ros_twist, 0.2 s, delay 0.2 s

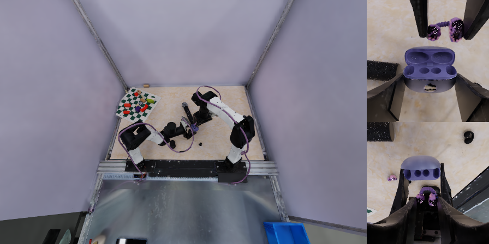R 253 -82 176, 0 4 -100, -91 -41 -1, 29. L 251 -57 97, 43 -88 -19, -90 -44 5, 65. Camera -186 -29 974, 49 4 -87, 1 -100 -4

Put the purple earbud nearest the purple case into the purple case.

right_twist: {linear: {x: 0.001, y: -0.008, z: -0.008}, angular: {x: 0.00, y: -0.01, z: -0.02}}
right_gripper: {position: 0.024}
left_twist: {linear: {x: -0.003, y: 0.000, z: 0.001}, angular: {x: 0.00, y: 0.00, z: 0.00}}
left_gripper: {position: 0.023}
